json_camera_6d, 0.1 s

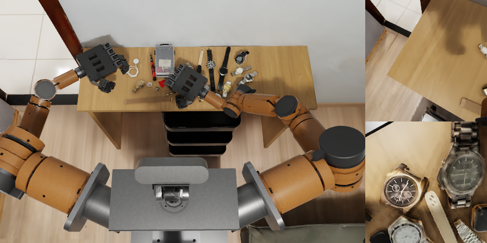R -34 -146 1543, -14 24 96, 34 92 -18, 38, tips -96 -77 146, -96 -114 148, -72 -132 148, -37 -90 43, -19 -109 35. L -301 -199 1412, 1 33 94, 34 -89 31, 64, tips -97 71 152, -112 137 153, -88 156 151, -36 90 44, -18 109 35. Camera 1418, 0 -33 -94
{"right": {"position": [-0.034, -0.146, 1.543], "rotation": [0.931, -0.302, 0.206, 0.339, 0.923, -0.180], "gripper": 0.038, "thumb": [-0.096, -0.077, 0.146], "index": [-0.096, -0.114, 0.148], "middle": [-0.072, -0.132, 0.148], "ring": [-0.037, -0.090, 0.043], "little": [-0.019, -0.109, 0.035]}, "left": {"position": [-0.301, -0.199, 1.412], "rotation": [-0.942, -0.314, 0.120, 0.336, -0.889, 0.311], "gripper": 0.064, "thumb": [-0.097, 0.071, 0.152], "index": [-0.112, 0.137, 0.153], "middle": [-0.088, 0.156, 0.151], "ring": [-0.036, 0.090, 0.044], "little": [-0.018, 0.109, 0.035]}}

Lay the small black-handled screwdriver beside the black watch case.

{"right": {"position": [-0.030, -0.149, 1.544], "rotation": [0.930, -0.303, 0.207, 0.341, 0.922, -0.182], "gripper": 0.038, "thumb": [-0.096, -0.077, 0.146], "index": [-0.096, -0.114, 0.148], "middle": [-0.072, -0.132, 0.148], "ring": [-0.037, -0.090, 0.043], "little": [-0.019, -0.109, 0.035]}, "left": {"position": [-0.301, -0.200, 1.412], "rotation": [-0.942, -0.313, 0.120, 0.335, -0.889, 0.312], "gripper": 0.063, "thumb": [-0.096, 0.071, 0.151], "index": [-0.112, 0.136, 0.153], "middle": [-0.088, 0.155, 0.151], "ring": [-0.036, 0.090, 0.044], "little": [-0.019, 0.110, 0.035]}}
